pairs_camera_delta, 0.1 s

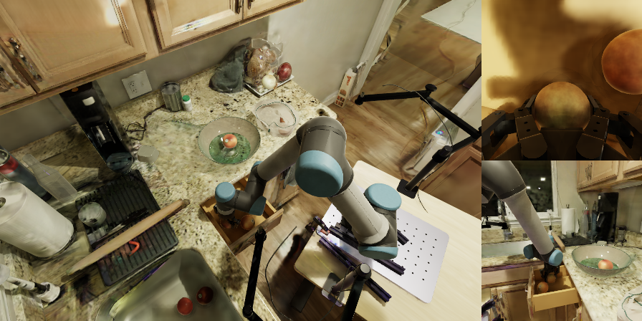R -62 282 1220, -1 58 81, 80 49 -35, 58. Camera 1017, 0 -59 -81

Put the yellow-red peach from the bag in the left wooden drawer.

position x=+1 y=+4 z=+6 rotation rx=-0.5 ry=+0.4 rz=-0.3 grip=+27
